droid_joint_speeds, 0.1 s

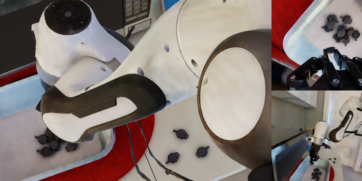R joints -32 53 38 -110 -50 157 -11, 629 122 97, 15 17 -97, -74 68 1, 21. Camera 162 90 954, 45 -14 -88, -31 -95 0

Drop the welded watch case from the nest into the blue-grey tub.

[0.11, 0.07, -0.07, 0.04, 0.00, 0.06, -0.12, 0.87]
